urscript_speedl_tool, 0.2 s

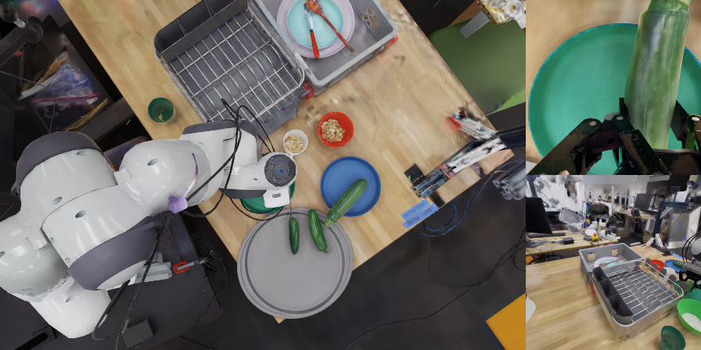R 4 1106 76, -9 100 4, 60 2 80, 41. Camera 1140, 0 100 7, 100 0 0

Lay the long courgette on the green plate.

speedl(in_tool([0.000, 0.000, 0.001, 0.00, 0.00, 0.00]), a=5)
rq_move(253)
